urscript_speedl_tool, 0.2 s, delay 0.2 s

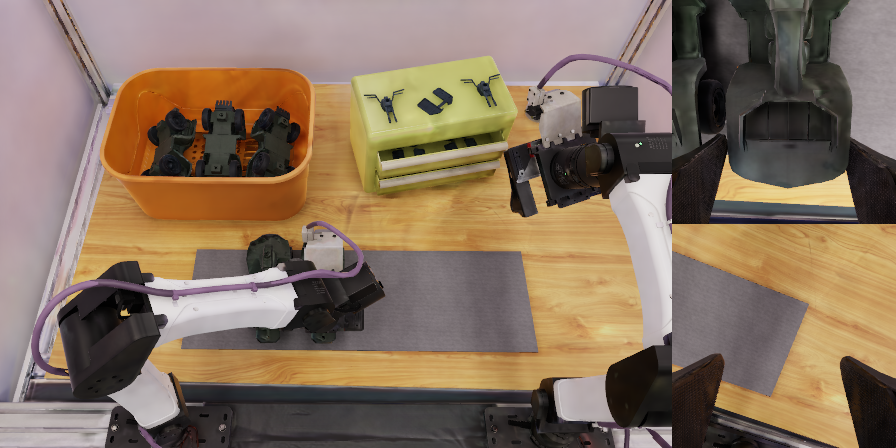R 307 726 483, -19 83 52, 94 0 34, 84. L -37 903 360, -2 85 53, 100 2 1, 83. Camera 969, -1 86 51, 100 1 0

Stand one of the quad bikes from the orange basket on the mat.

speedl(in_tool([0.000, 0.000, 0.000, 0.00, 0.00, 0.00]), a=5) # right
rq_move(1) # right
speedl(in_tool([0.116, -0.045, -0.083, -0.01, 0.01, 0.00]), a=5) # left
rq_move(0) # left
